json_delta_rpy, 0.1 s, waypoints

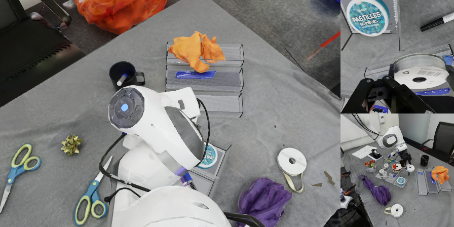R 655 -296 119, 8 -46 -89, 94 33 -8, 74. Camera 425 -63 804, 35 -29 -89, -64 -77 0

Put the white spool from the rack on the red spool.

{"arm": {"position": {"x": -23.3, "y": 109.7, "z": -0.8}, "rotation": {"roll": -6.0, "pitch": -5.6, "yaw": -13.4}, "grip": 0.39}}
